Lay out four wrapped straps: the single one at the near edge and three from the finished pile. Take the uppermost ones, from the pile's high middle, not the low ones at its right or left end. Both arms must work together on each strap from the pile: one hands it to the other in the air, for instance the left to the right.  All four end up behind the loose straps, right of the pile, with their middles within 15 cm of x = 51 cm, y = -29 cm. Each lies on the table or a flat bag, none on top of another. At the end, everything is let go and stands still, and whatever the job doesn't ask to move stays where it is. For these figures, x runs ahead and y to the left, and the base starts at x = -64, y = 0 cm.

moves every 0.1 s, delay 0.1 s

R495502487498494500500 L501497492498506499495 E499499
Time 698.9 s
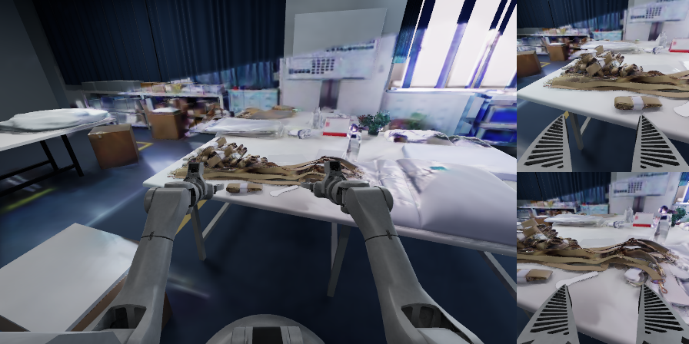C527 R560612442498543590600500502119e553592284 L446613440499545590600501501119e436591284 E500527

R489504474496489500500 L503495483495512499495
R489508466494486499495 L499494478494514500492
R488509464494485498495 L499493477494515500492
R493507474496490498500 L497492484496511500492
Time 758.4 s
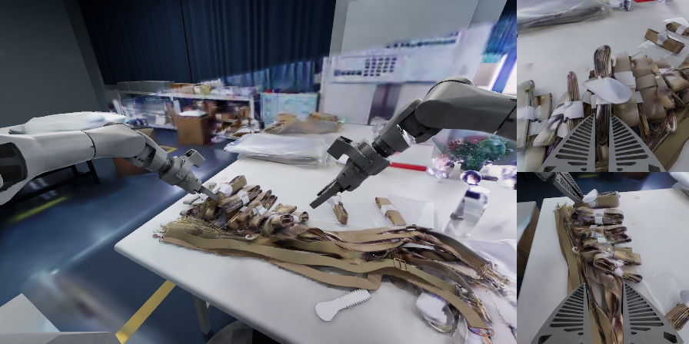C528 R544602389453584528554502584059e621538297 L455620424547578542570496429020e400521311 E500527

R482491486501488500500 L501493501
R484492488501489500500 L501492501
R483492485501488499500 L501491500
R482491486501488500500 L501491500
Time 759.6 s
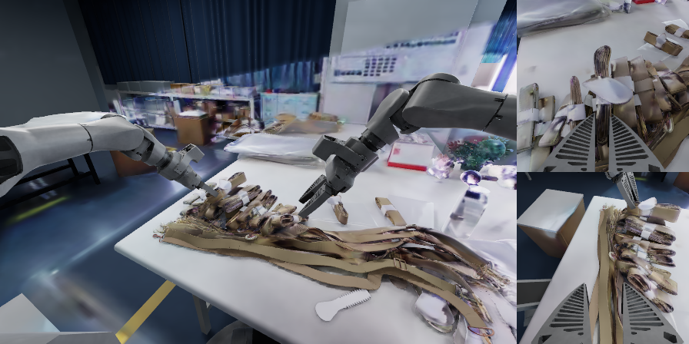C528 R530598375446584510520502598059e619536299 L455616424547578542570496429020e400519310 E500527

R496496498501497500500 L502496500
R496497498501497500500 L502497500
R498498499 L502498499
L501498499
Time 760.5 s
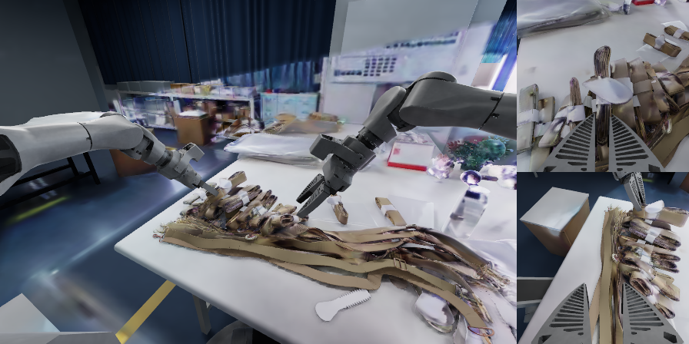C528 R528597374446584508516500599059e619536300 L455615424547577542570496429020e400519310 E500527

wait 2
L501492500
L501483500
L505476495500503501490
L508473489499506502490
L514481482498510504490
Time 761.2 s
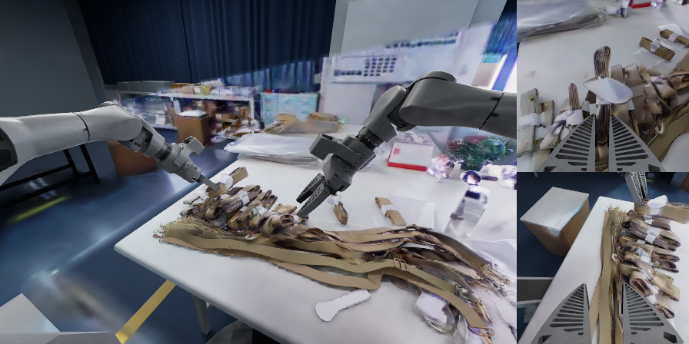C528 R528597374446584508516500599059e618536300 L457608423548578540568495427020e400516310 E500527

L519489476498513505490
L515495484499510504490
L515498484499510504490
L519501477498513505490
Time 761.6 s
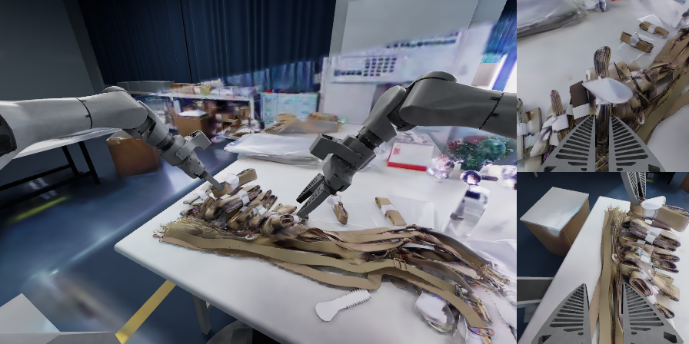C528 R528597374446584508516500599059e618536300 L464604415550581530557496418019e401511310 E500527

L518500480498511504490
L519499481499512504490
L521500476499514506490
L519499480500512505490
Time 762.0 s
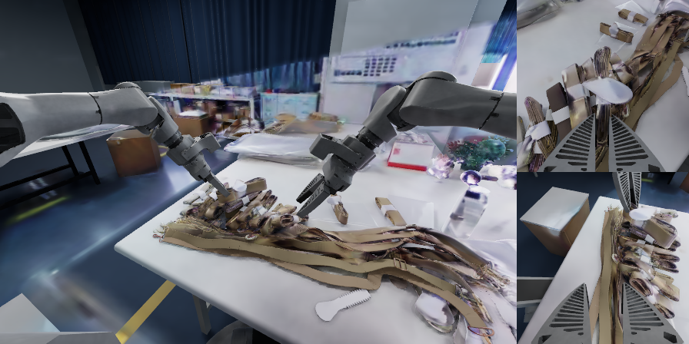C528 R528597374446584508516500599059e618536300 L471604406549585519542496409019e404509312 E500527

L519499481500512504490e505500504
L521501477500514505490e506500505
L520505477499512504490
L520504478500512503490
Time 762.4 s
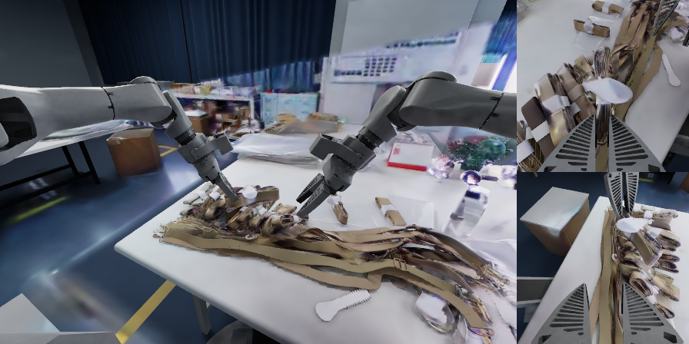C528 R528597374446584508516500599059e618536300 L479603397546588510526497403019e406507314 E500527

L523500477501514503490
L521500478501513503490
L519499481501512502490
L518500483501511501490
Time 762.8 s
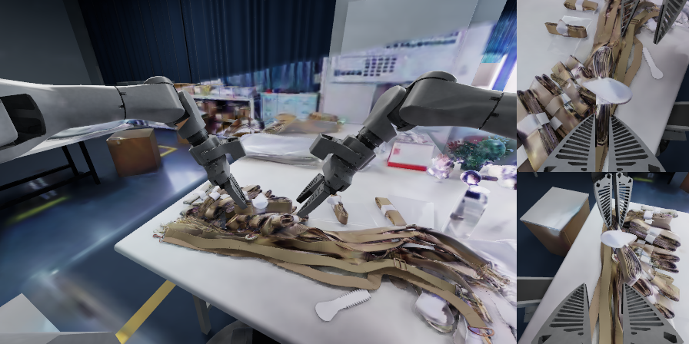C528 R528597374446584508516500599059e618536300 L488604388545590502509498400019e409506315 E500527

L516500486501510501490
L512501489501508501490
L510501491501506500490
L508501492500505500490
